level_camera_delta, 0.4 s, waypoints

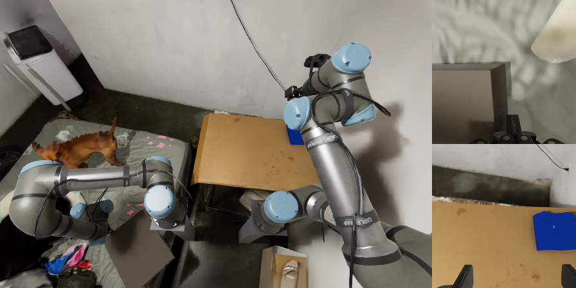R 342 552 561, 4 88 47, 100 -1 -5, 88. L -658 1335 171, 18 96 -22, -60 28 75, 0. Camera 1874, 1 85 53, 100 -1 0

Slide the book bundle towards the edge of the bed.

L512491484500500500499
